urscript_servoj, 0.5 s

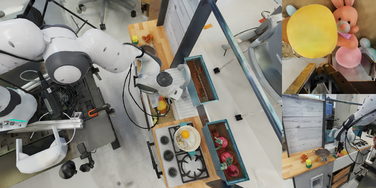R joints 4 85 -18 -65 45 156 -32, 708 -115 -66, 20 0 -98, 7 100 1, 54. Camera 450 -341 883, 11 30 -95, 93 -35 0
servoj([0.0760, 1.4851, -0.3083, -1.1375, 0.7803, 2.7252, -0.5516])
rq_move(100)

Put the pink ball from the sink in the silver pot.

servoj([0.0766, 1.5555, -0.3361, -1.0459, 0.7597, 2.6820, -0.4941])
rq_move(102)
